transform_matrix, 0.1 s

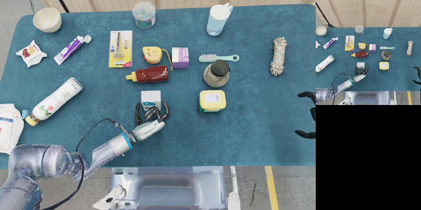R 311 -378 174, 37 54 -76, 89 2 45, 92, tips -33 76 127, -43 155 129, -41 81 83, -51 85 62, -65 76 51. L 385 49 58, 98 4 -19, 4 -100 1, 81, tips -17 76 134, -9 147 145, 11 77 95, 23 85 78, 40 86 69. Camera 150 0 715, 33 4 -94, 1 -100 -4
right matrix: -0.259 0.892 0.371 0.311 0.843 0.021 0.537 -0.378 0.471 0.452 -0.757 0.174; gripper: 0.092; thumb: -0.033 0.076 0.127; index: -0.043 0.155 0.129; middle: -0.041 0.081 0.083; ring: -0.051 0.085 0.062; little: -0.065 0.076 0.051
left matrix: 0.187 0.039 0.982 0.385 0.014 -0.999 0.037 0.049 0.982 0.007 -0.187 0.058; gripper: 0.081; thumb: -0.017 0.076 0.134; index: -0.009 0.147 0.145; middle: 0.011 0.077 0.095; ring: 0.023 0.085 0.078; little: 0.040 0.086 0.069

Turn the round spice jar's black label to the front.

right matrix: -0.306 0.906 0.292 0.332 0.821 0.095 0.563 -0.362 0.483 0.412 -0.773 0.173; gripper: 0.097
left matrix: 0.205 0.052 0.977 0.363 0.046 -0.998 0.043 0.052 0.978 0.036 -0.207 0.064; gripper: 0.087
